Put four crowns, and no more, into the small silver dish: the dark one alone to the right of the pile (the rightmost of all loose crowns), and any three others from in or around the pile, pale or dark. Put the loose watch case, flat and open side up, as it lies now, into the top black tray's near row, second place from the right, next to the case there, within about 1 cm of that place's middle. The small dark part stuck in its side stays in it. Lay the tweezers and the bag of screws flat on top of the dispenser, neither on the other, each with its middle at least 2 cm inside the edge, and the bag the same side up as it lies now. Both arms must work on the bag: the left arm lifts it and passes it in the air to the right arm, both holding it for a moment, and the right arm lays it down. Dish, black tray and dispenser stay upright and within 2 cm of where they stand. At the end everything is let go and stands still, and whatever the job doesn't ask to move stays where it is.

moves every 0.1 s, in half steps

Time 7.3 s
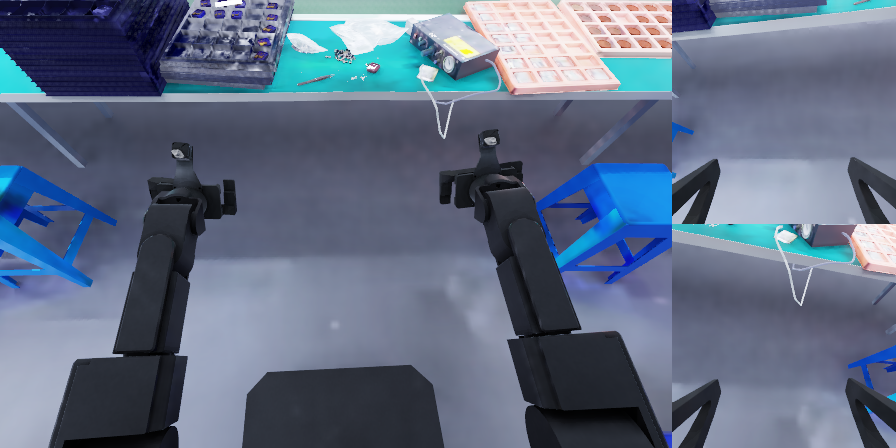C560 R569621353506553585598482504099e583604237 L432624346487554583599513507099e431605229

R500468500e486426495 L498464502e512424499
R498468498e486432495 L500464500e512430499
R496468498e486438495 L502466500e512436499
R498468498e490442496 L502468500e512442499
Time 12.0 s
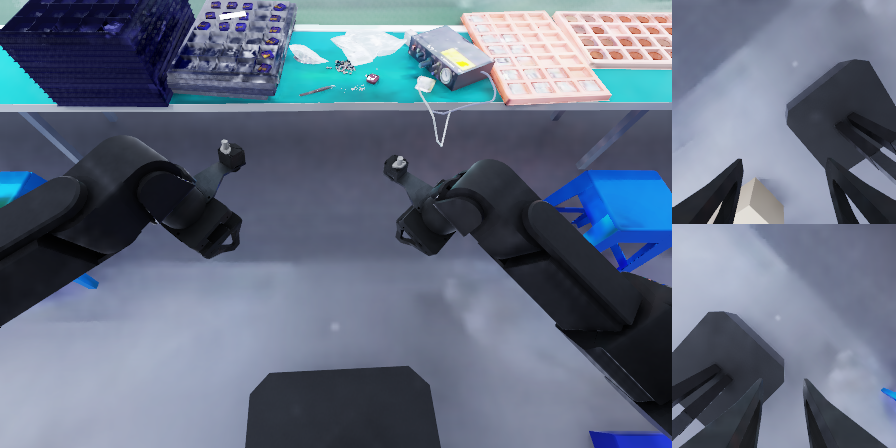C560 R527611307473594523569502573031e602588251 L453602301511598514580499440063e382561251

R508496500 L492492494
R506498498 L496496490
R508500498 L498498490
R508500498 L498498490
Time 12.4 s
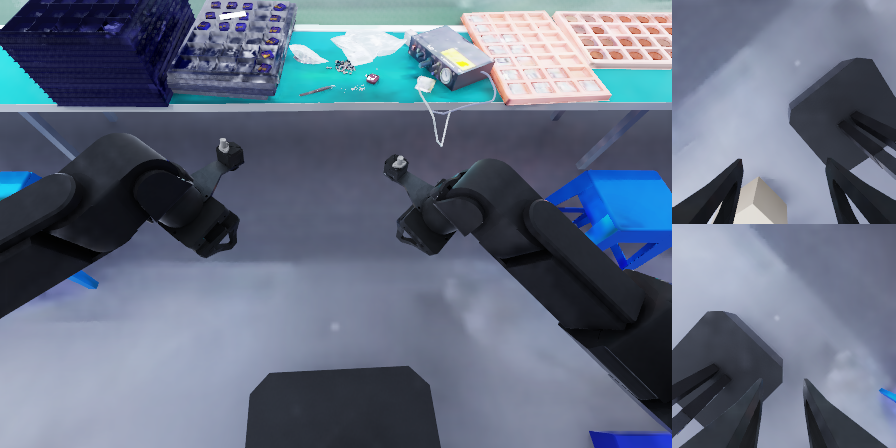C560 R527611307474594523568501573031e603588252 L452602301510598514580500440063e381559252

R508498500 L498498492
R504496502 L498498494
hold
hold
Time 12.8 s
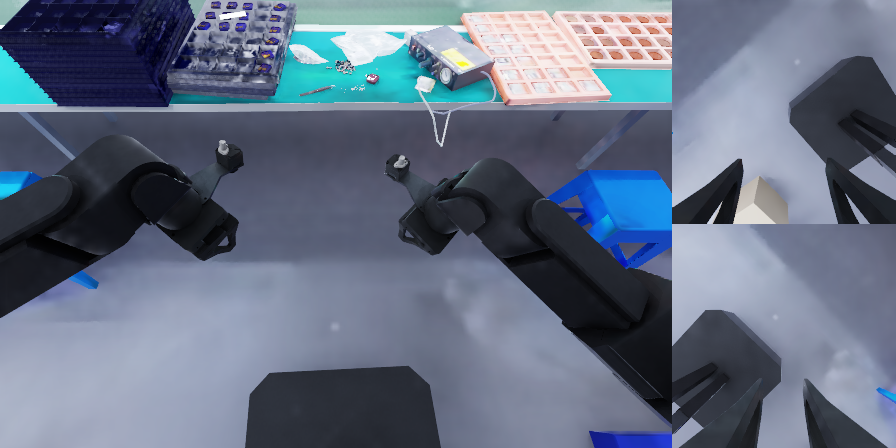C560 R528610307474594523568500574031e603587252 L452602300510598514579500439063e381559251

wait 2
B505499499
B510499500
B515498500
B519498500
B520497500
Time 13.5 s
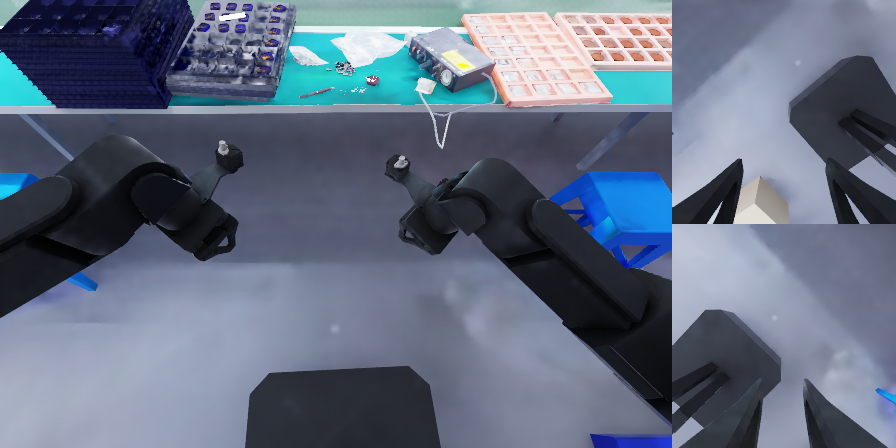C560 R534615310474594523567500574031e610591256 L458606303510599514580500440063e387563253

B521497500
B520497500
B520497500
B520497500
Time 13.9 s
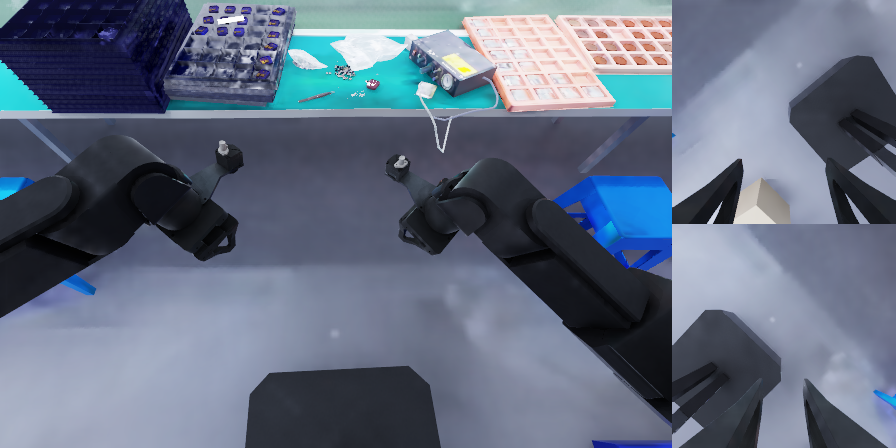C560 R532612312474594523568500574031e608589257 L456603305510599514579500439063e385561256

B520497500
B520497500
B521497500
B521497500
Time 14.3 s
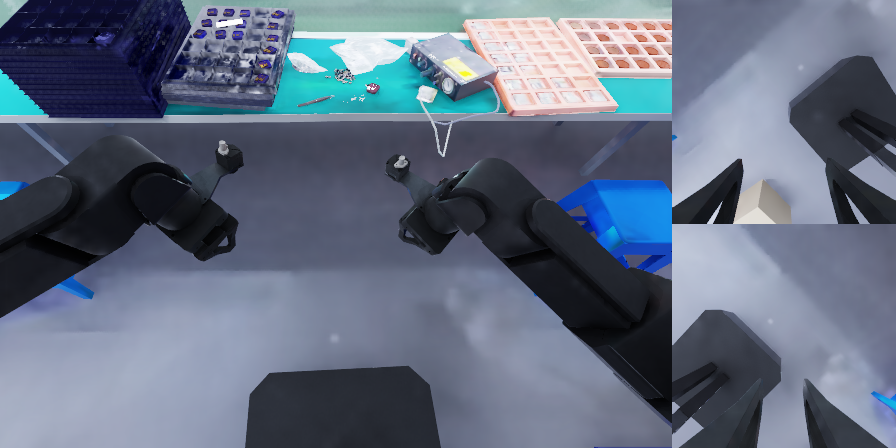C559 R531612312474594523566500575031e607588258 L455603304510599514580500440063e384560254

B521497500
B520497500
B520497500
B520497500
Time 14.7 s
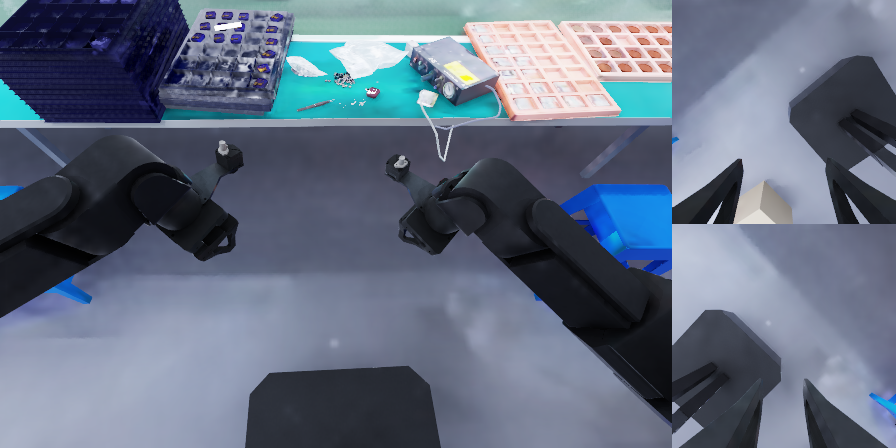C560 R533612310474594523567500574031e609588255 L457603303510599514580500439063e386560254

B520497500
B520497500
B520497500
B520497500
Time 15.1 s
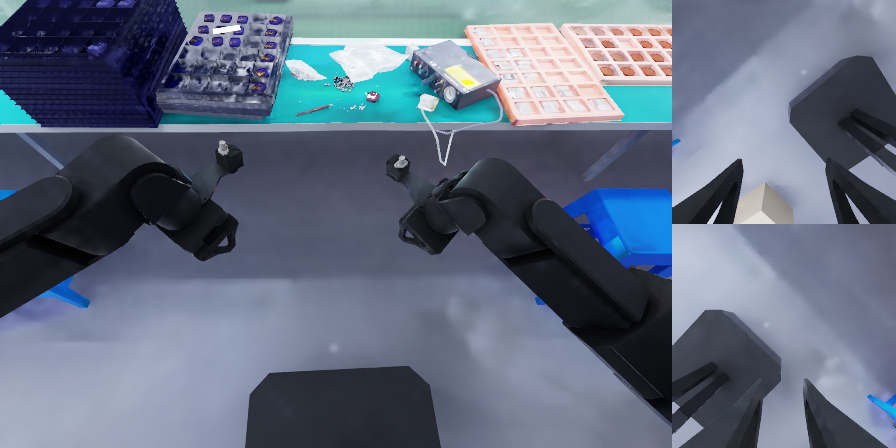C560 R529612311474594523567500574031e605588257 L453603303510599514580500440063e382560253

B520496500
B521496500
B521496500
B521497500
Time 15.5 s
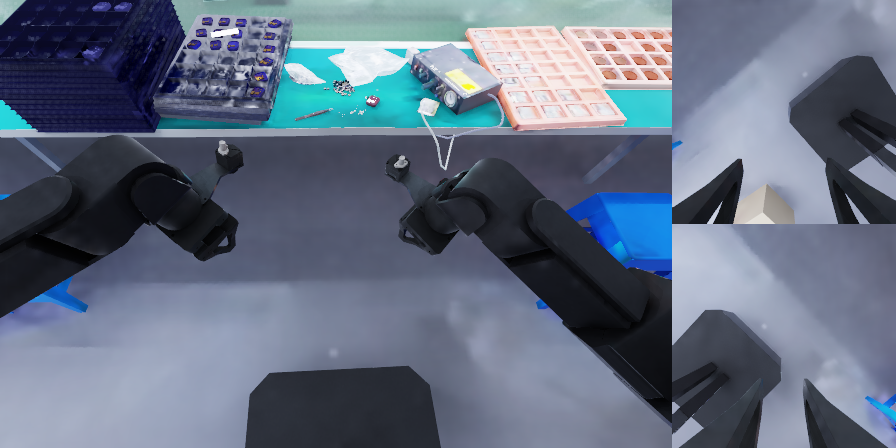C560 R527612309474594523567500574031e602589254 L451603302510599514580500439063e380561252

B521497500
B520497500
B520497500
B520497500
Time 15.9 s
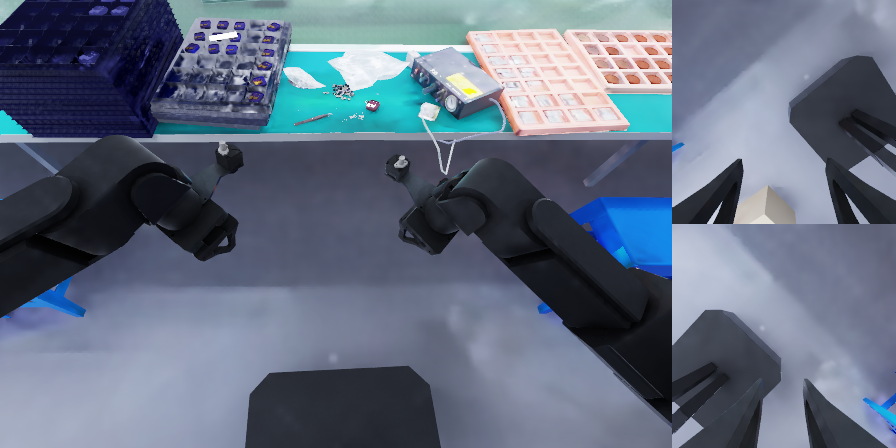C560 R529611310474594523568500573031e604588255 L453602303510599514579500439063e381559255

B520497500
B520497500
B520497500
B520497500
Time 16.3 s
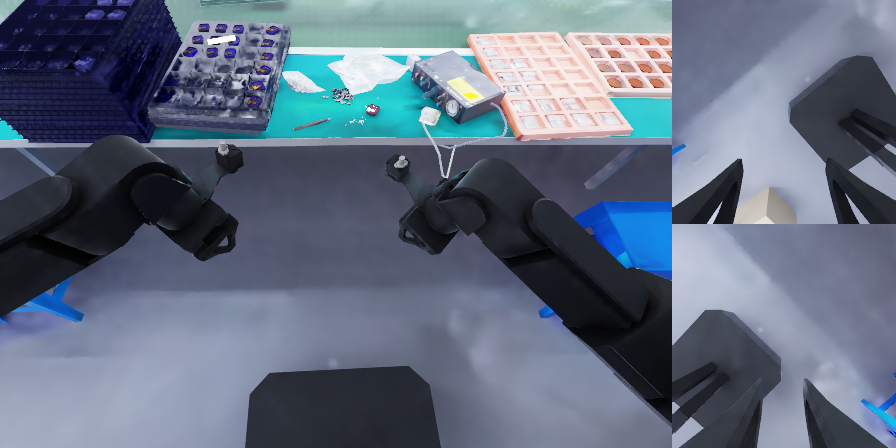C560 R534613314474594523568500574031e609590260 L458605308510599514579500439063e386562258

B520497500
B521497500
B521497500
B521497500
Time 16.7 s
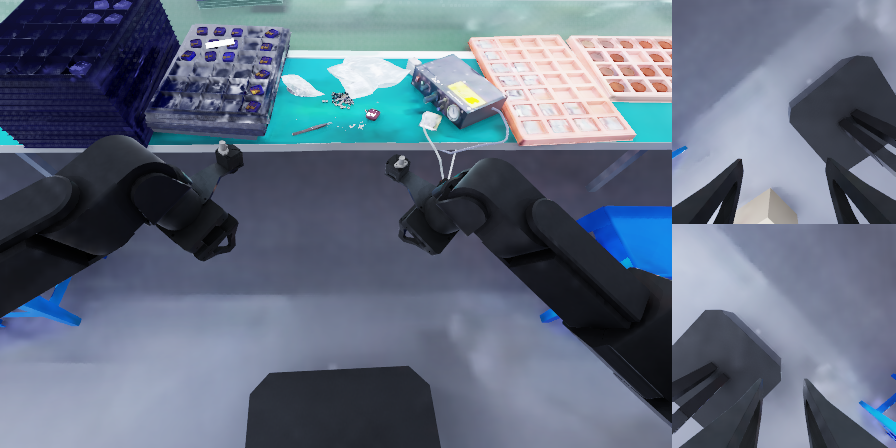C560 R532612311474594523567500574031e608588256 L456603304510599514580500439063e385560254

B520497500
B520497500
B520497500
B520497500
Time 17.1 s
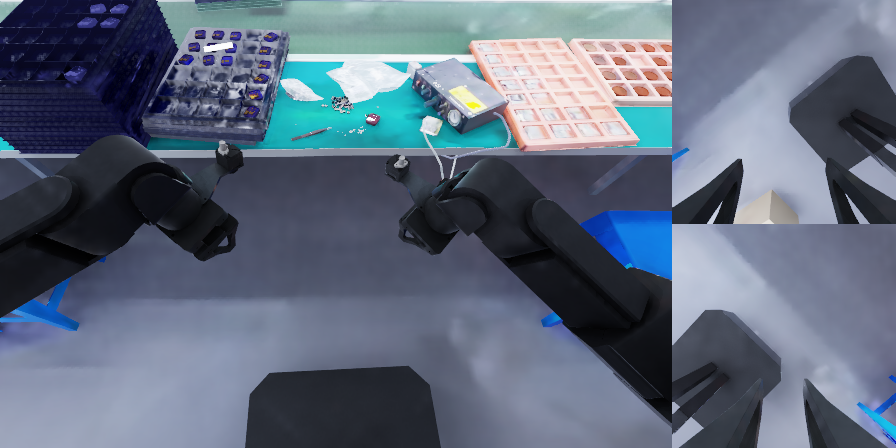C560 R535614313474594523568500574031e611590258 L459605307510599514579500439063e388562258

B520497500
B520497500
B520497500
B520497500
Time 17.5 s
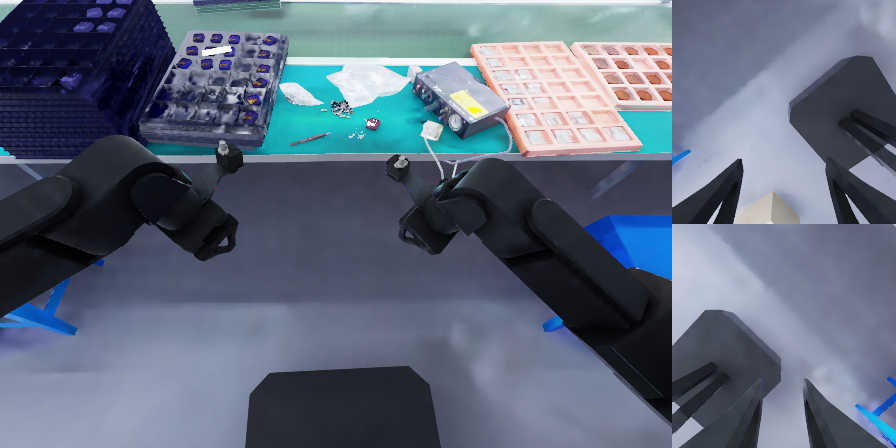C560 R530612311474594523567500574031e606588256 L454603304510599514579500439063e383560255

B521497500
B521497500
B521497500
B521497500
